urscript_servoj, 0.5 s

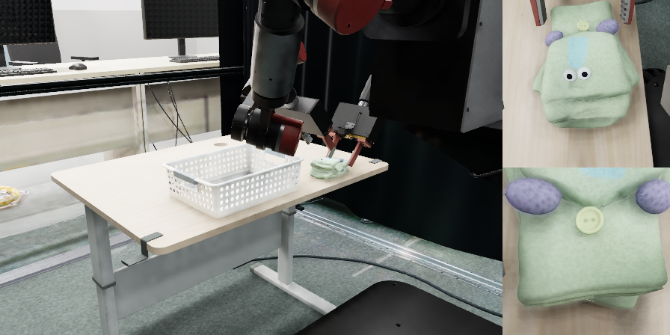R joints 130 -69 -106 -72 63 99 -74, 399 -212 40, 0 58 -82, 100 1 0, 69. L joints -120 -110 143 -76 -35 73 31, 399 -115 105, 0 -67 -74, -100 0 0, 68. Camera -355 791 420, 71 -63 -32, -66 -75 0
servoj([2.2661, -1.2091, -1.8578, -1.2506, 1.0957, 1.7244, -1.2936]) # right
rq_move(3) # right
servoj([-2.0926, -1.9124, 2.4932, -1.3302, -0.6129, 1.2657, 0.5406]) # left
rq_move(6) # left

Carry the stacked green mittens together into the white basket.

servoj([2.2659, -1.2145, -1.8721, -1.2502, 1.0720, 1.7164, -1.2904]) # right
rq_move(0) # right
servoj([-2.1066, -1.9441, 2.5377, -1.2446, -0.5561, 1.2830, 0.5134]) # left
rq_move(4) # left
